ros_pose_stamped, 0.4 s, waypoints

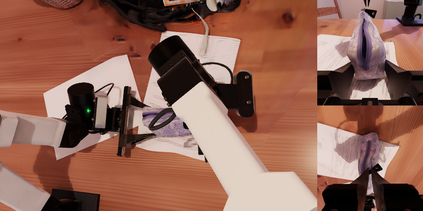R 243 -56 120, -5 26 -96, -99 -11 2, 4. L 234 80 32, 0 -97 -26, -100 0 1, 53. Camera 150 -250 744, 16 41 -90, 7 -91 -40
right_pose: {position: {x: 0.2431, y: -0.0557, z: 0.1197}, orientation: {x: -0.737, y: 0.663, z: 0.105, w: 0.080}}
right_gripper: {position: 0.0041}
left_pose: {position: {x: 0.2338, y: 0.0802, z: 0.0316}, orientation: {x: 0.564, y: -0.559, z: 0.426, w: 0.434}}
left_gripper: {position: 0.0532}

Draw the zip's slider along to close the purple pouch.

right_pose: {position: {x: 0.2466, y: -0.0584, z: 0.1201}, orientation: {x: -0.699, y: 0.703, z: 0.097, w: 0.085}}
right_gripper: {position: 0.0030}
left_pose: {position: {x: 0.2339, y: 0.0803, z: 0.0317}, orientation: {x: 0.565, y: -0.558, z: 0.426, w: 0.434}}
left_gripper: {position: 0.0122}
